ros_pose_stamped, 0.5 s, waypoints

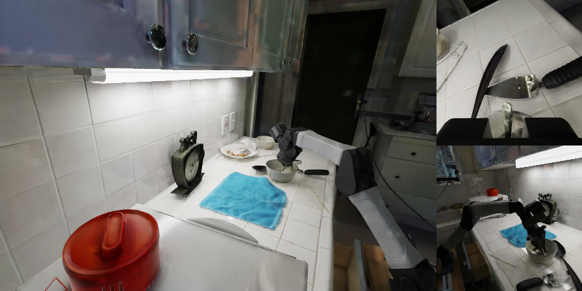R 422 -397 251, -5 -80 -60, -92 27 -28, 7. Camera 275 560 679, 44 -83 -34, -88 -48 3
pose: {position: {x: 0.4221, y: -0.3971, z: 0.2511}, orientation: {x: 0.485, y: -0.752, z: 0.358, w: 0.265}}
gripper: {position: 0.0071}

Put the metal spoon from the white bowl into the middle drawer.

pose: {position: {x: 0.4310, y: -0.3968, z: 0.2911}, orientation: {x: 0.465, y: -0.752, z: 0.397, w: 0.247}}
gripper: {position: 0.0000}
